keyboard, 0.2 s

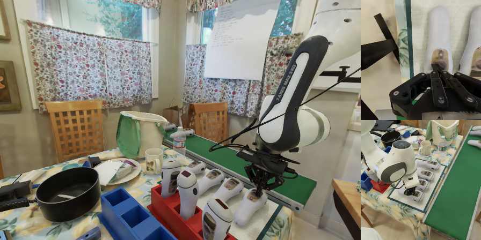R 292 399 522, -1 100 0, -70 -1 72, 0. Camera 471, 1 27 96, 100 -4 0

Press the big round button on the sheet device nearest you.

-
